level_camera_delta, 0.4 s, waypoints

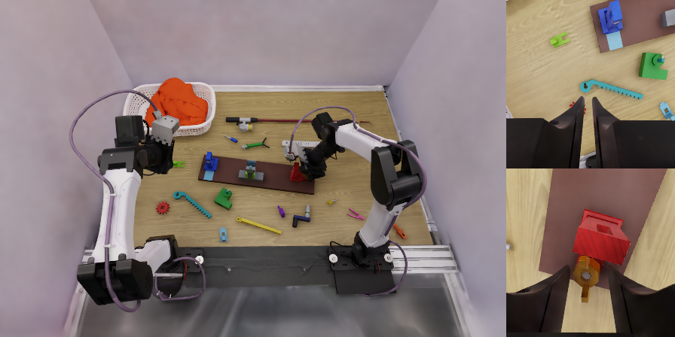R 201 893 483, -48 87 -11, -14 5 99, 42. L -250 727 429, 25 77 59, 92 0 -38, 10. Camera 938, 0 87 49, 100 -1 0

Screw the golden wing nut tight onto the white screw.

R501500501500500500458 L500500501500500500501
